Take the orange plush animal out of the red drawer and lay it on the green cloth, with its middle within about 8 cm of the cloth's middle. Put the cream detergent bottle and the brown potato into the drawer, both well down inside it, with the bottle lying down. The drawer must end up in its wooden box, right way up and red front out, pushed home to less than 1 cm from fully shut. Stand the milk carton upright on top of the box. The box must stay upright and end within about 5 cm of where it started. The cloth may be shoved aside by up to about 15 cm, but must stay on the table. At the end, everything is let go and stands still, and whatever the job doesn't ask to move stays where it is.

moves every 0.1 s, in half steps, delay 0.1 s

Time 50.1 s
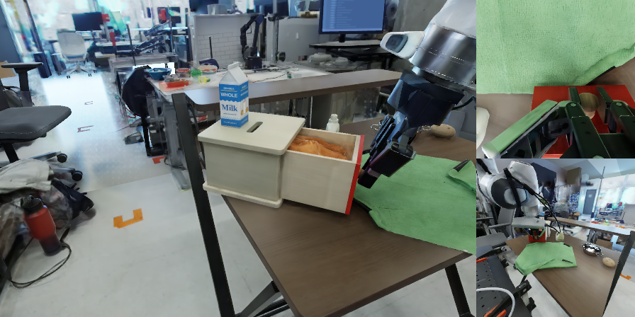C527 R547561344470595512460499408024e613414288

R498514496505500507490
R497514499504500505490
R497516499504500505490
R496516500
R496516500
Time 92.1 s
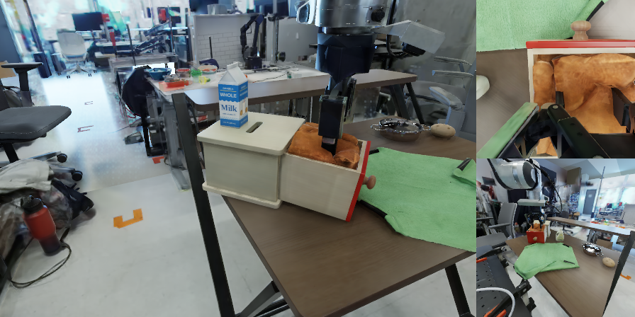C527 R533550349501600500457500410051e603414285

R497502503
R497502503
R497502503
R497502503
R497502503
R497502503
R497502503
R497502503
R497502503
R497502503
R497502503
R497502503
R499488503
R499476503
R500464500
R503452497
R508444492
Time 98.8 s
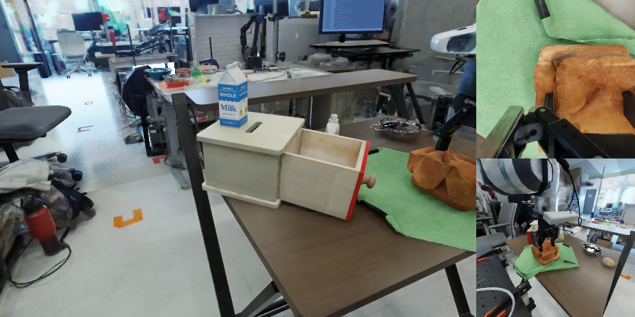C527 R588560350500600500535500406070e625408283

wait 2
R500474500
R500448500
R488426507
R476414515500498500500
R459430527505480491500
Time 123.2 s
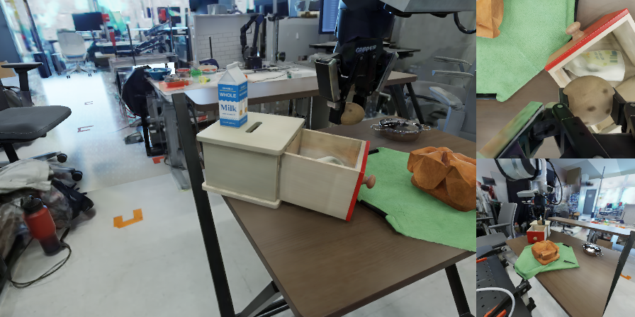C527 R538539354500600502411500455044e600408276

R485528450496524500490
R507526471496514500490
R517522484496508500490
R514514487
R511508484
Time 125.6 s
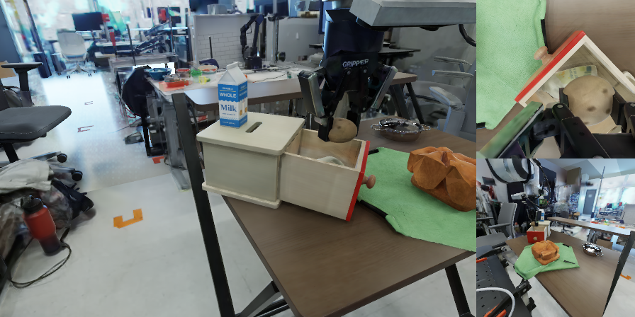C527 R534543345500600499406500467044e597408274

R488552503
R488558507
R488560512
R488552518
R487542525
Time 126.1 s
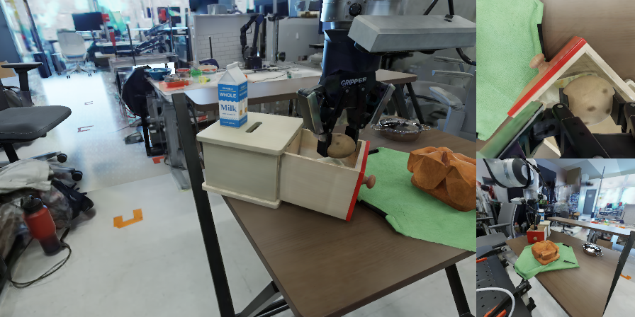C527 R534549344500600499406499467044e596410276

R484538529
R483536531
R486538528
R487540525
R487534521
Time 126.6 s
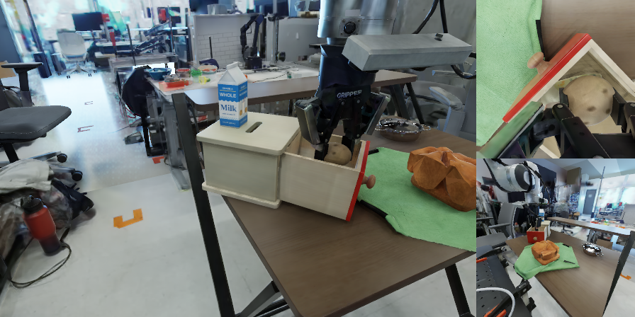C527 R533553345500600498406499467044e594413278

R487528521
R488522518
R488518518
R490516517
R490516517
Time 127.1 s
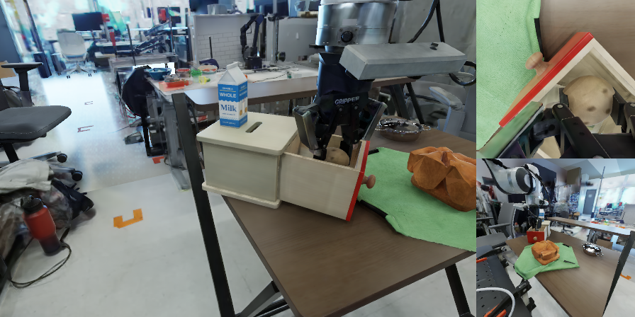C527 R533555346499600498406499467044e593414280

R492516517504500498514
R495514513504500498511
R497508508502500499511
R499502503502502499506
hold
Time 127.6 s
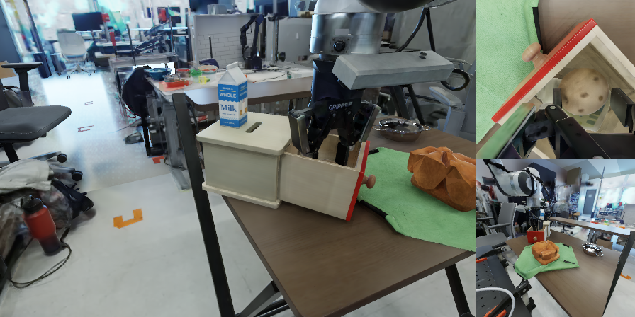C527 R532558348500600500406500466055e592417281

R501494497
R501494497
R503496497
R503496497
R503496497
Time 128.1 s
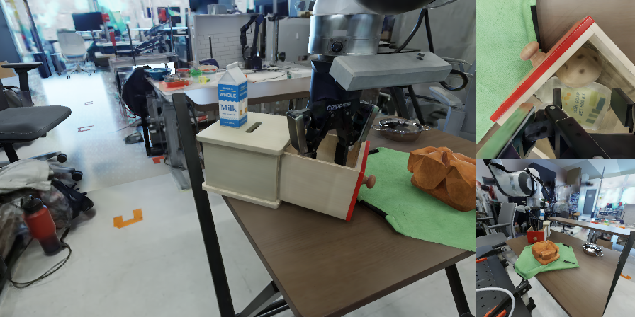C527 R531558348500600500406500467056e592417281

R503496497
R503496497
R503496497
R503496497
R503496497
R503496497
R503496497
R503498497
R503498497
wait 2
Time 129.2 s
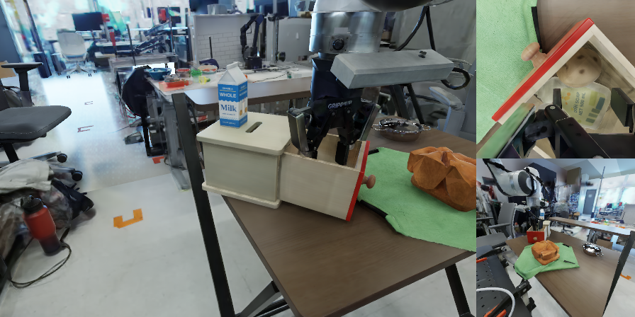C527 R532557348500600500406500467056e592416281

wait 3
R502478499
R504454498
R507430497
R512412493
R520414487500486500500
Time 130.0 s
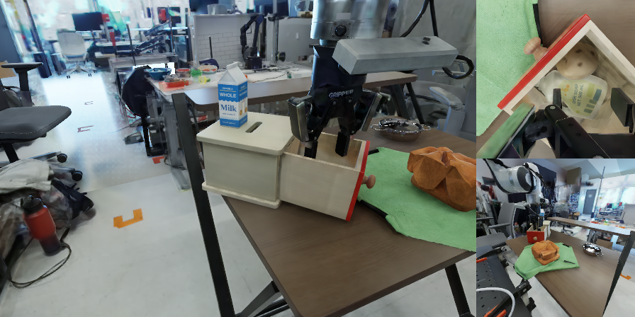C527 R532552349499600502406500467056e594413278

R527422482505474502500
R553440470512450508500
R573454462519432514500
R598480455523420518500
R615498448527416521500
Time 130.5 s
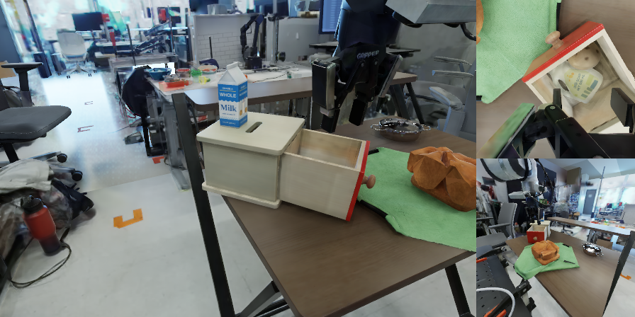C527 R537539347494599509416500446056e602404271

R607520451523418523500
R592536456521424523500
R554552474516440521500
R522564490512454519500
R484582507508470514500
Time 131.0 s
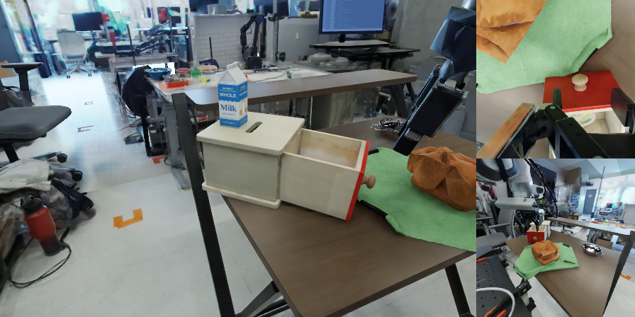C527 R556545339476596515448501414056e616400271

R458596518503482512500
R449592522501490508500
R450586531501494506500
R462560532502496505500
R472538532502496505500
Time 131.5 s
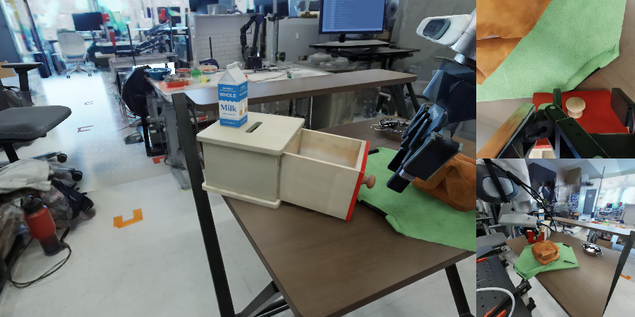C527 R553558338471595514456500410056e616408282

R481522530
R486514528
R488510527
R489510524
R491510519
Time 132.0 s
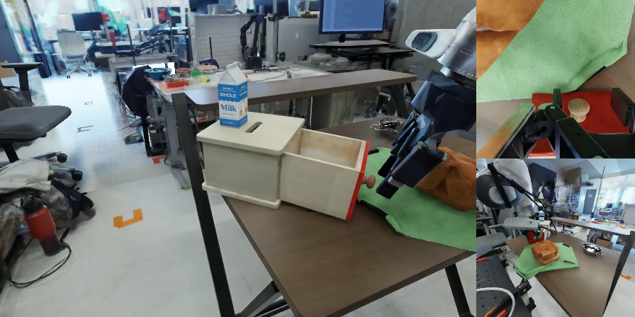C527 R551561339470594514456500410056e615411286

R495510513
R496508506
hold
hold
R499496498
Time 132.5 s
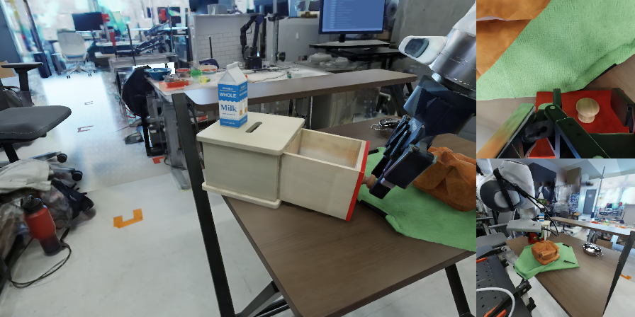C527 R550563342469594515457500410056e615414288

R501494497
R501494497
R501494497
R501494497
R500494496
R500494496
R501494497
R501496497
R503496497
R503496497
R503496497
R503498497
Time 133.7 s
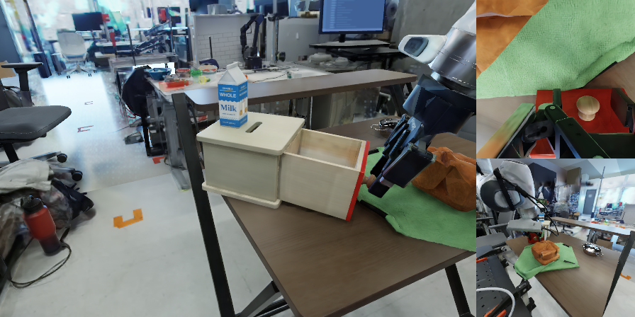C527 R550562342468594515457500410056e615414288

R502500495
R503500497
hold
hold
hold
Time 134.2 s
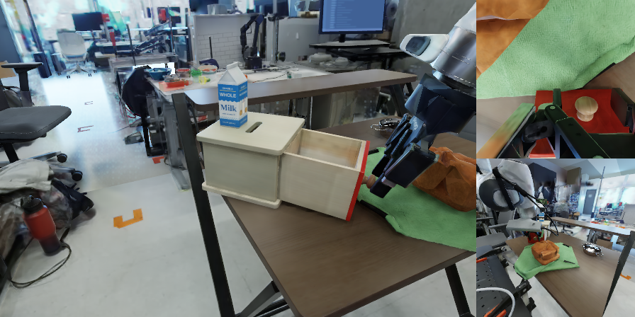C527 R550562342469594515458500409056e615413287

hold
R489500505
R476502510
R465502515
R454502520
R446506526499502503500
R440510533500502504500
R434516540501504508500
R427522543502504510500
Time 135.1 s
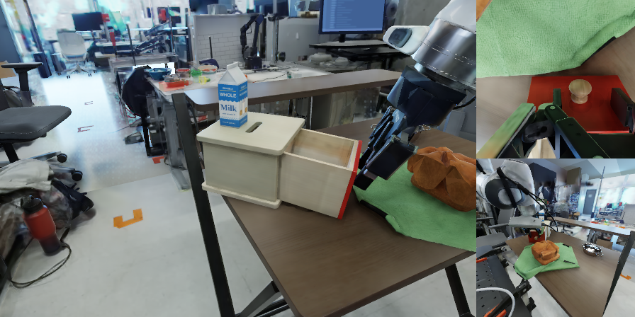C527 R543559344467593516459501409056e612414287

R421526543502504510500
R415526546503504512500
R412526547504504514500
R412526547504504514500
R423526543504504514500
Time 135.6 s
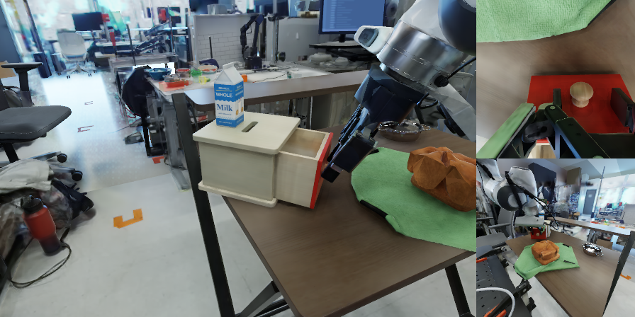C527 R532559349462591518459501409056e609418290

R432524539503504512500
R440524533502506510500
R447522530503506507500
R451522528502506505500
R453522527502504504500
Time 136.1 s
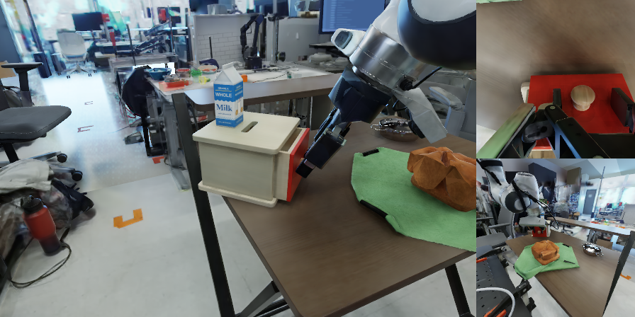C527 R523560353458589519459500409056e606423293

R465522524
R477524521
R486526517
R489526514
R490524513
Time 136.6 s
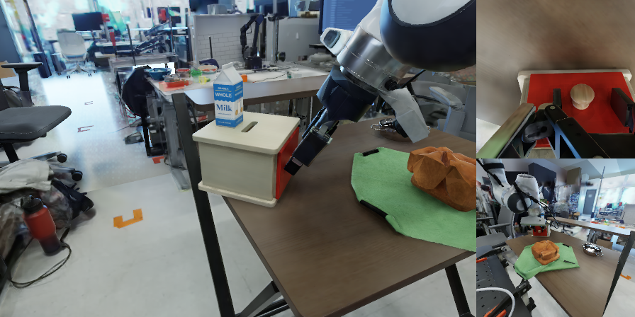C527 R520559355457588520459500409056e604425294

R490524511
R490522511
R491516508
R493508505
R497502503
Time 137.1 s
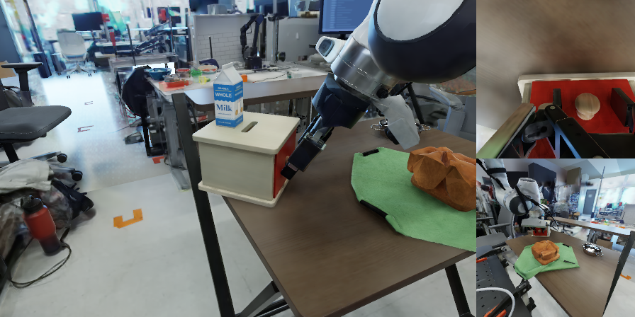C527 R518563356458589520458500409056e603427294

hold
R503494501
R504494498
R504496498
R504496498
R504496498
R504496498
R504496498
R504496498
R504496498
R504496498
R504496498
R503496497
R503496497
R502498495
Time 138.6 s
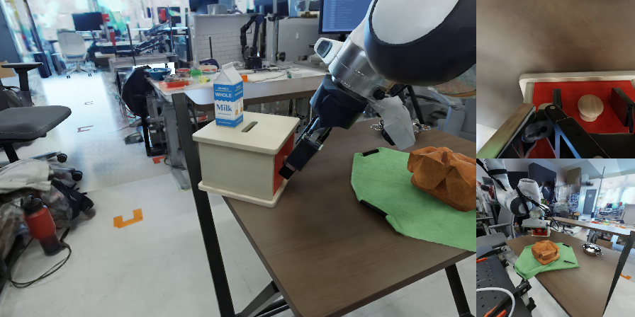C527 R518563357458588520457500409056e602428295

R502498495
R503500497
hold
hold
hold
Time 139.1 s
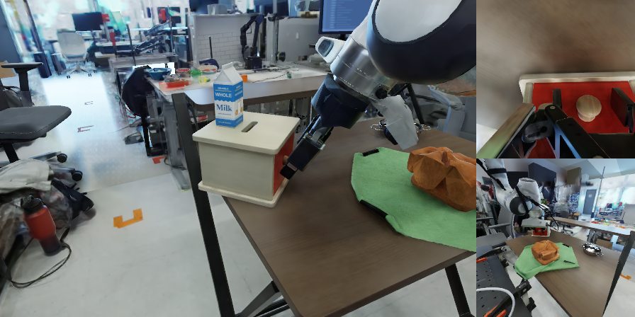C527 R518562357458588520458500409056e603427294

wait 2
R519488489
R540476481
R559446470497500493500
R572420464494498487500
R575378461489496474534
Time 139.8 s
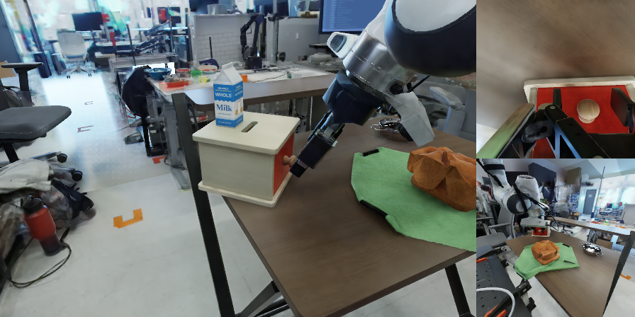C527 R524560355459589520456500410056e605423292

R574346455482496464534
R570334456481496460531
R569334459483498462522
R558368464486498467512
R548406470489500474500
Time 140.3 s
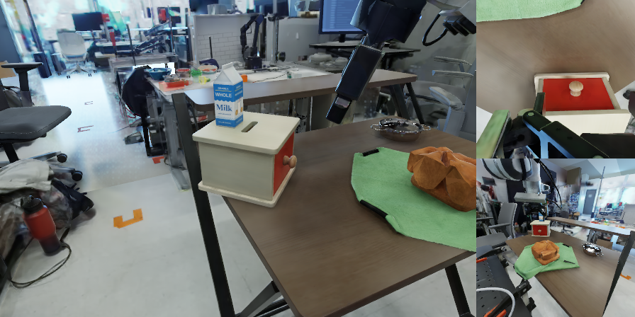C527 R533537351473596512459499409086e609404275

R532454479493500484500
R521486489495498489500
R513504494497498493500
R508510499497498493500
R504506500498498495500
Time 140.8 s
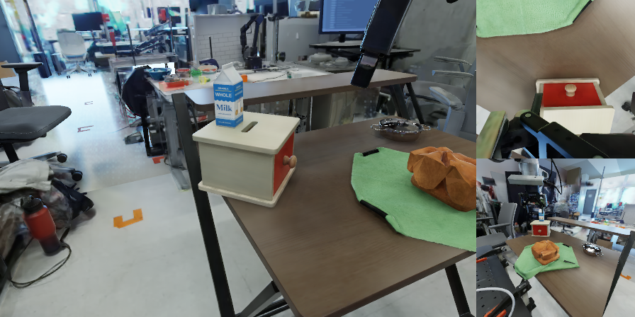C527 R539524347482598508458500409089e611397264

R503504501498498495500
R499502503
R496500506
R494500507
R494500507
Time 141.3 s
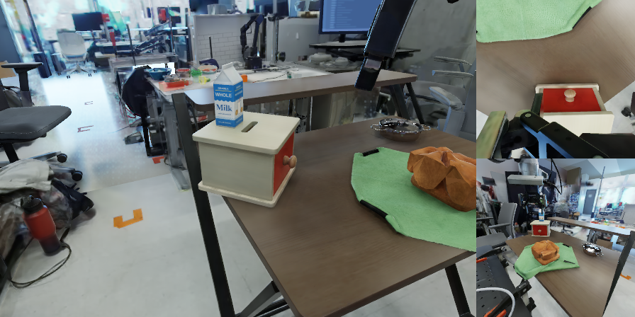C527 R540525346484599507459500409089e611397264

R496502506
R497504503
R497506503
R498506501
R498504501
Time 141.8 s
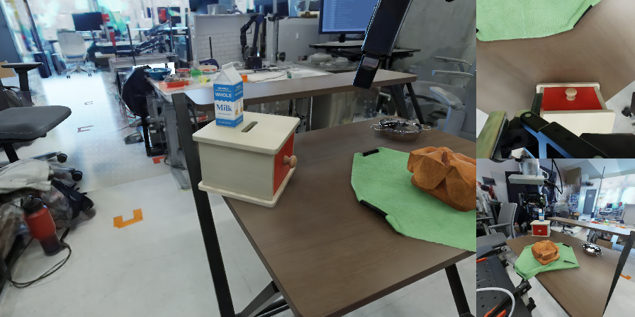C527 R540525347485599507459500409089e611397265

hold
hold
hold
hold
hold
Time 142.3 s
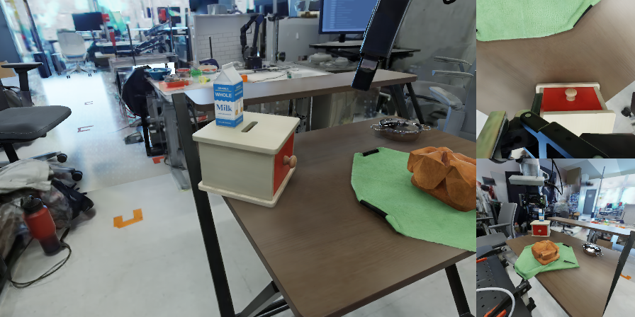C527 R539525347484599507459500409089e611398265

hold
hold
hold
hold
hold
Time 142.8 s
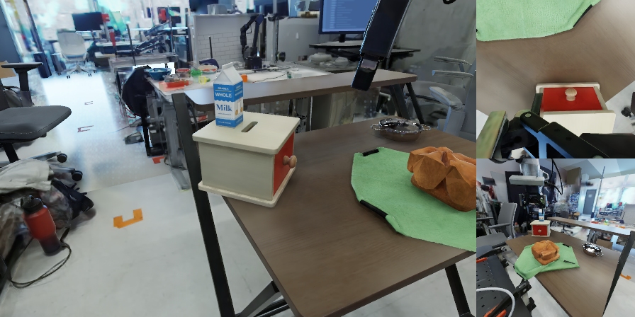C527 R539525347484599507459500409089e611398265

hold
hold
hold
hold
hold
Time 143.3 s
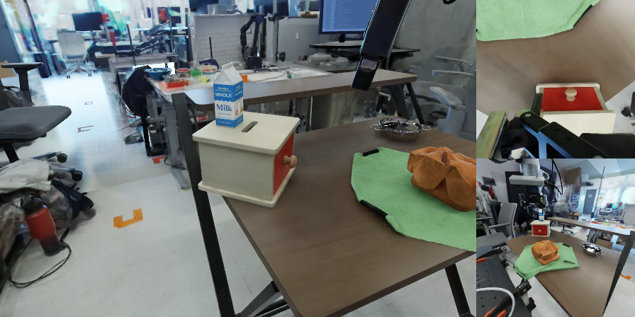C527 R539525347484599507459500409089e611398265

done
